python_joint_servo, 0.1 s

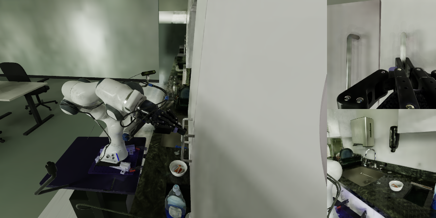R joints 31 -40 -67 -110 -12 160 -26, 441 -528 577, 88 -34 -34, 36 93 0, 9. Camera 388 -977 902, -2 88 -47, 100 3 0
arm.servo_j([0.533, -0.704, -1.172, -1.913, -0.214, 2.787, -0.456])
arm.gripper.move(0.009)

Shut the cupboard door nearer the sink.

arm.servo_j([0.583, -0.730, -1.200, -1.868, -0.206, 2.737, -0.493])
arm.gripper.move(0.000)
